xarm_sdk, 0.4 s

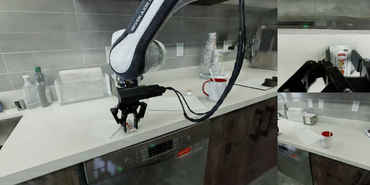R 516 244 14, 0 0 -100, -2 100 0, 41. Camera 42 398 314, 88 -36 -31, -40 -92 -5
arm.set_servo_cartesian([516.1, 244.3, 14.1, 179.9, 0.0, -179.1])
arm.set_gripper_position(399)

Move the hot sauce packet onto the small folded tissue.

arm.set_servo_cartesian([518.6, 250.3, 58.7, 179.8, -0.2, -172.4])
arm.set_gripper_position(12)
